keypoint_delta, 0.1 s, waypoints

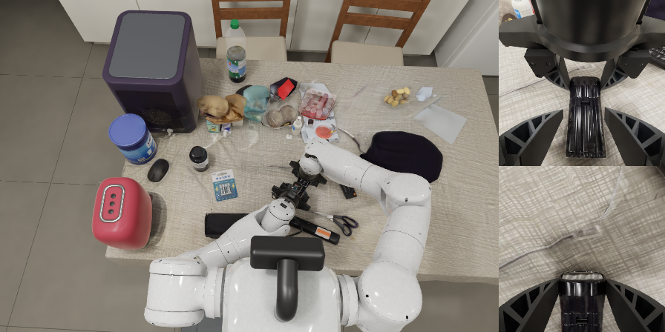R 213 1215 452, 2 100 5, 85 1 -53, 47. L 181 1187 408, 38 69 62, 85 0 -53, 56. Camera 1234, 0 92 39, 100 0 0

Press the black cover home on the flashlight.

R499500500516500490486499508 L501499499504499496496500500
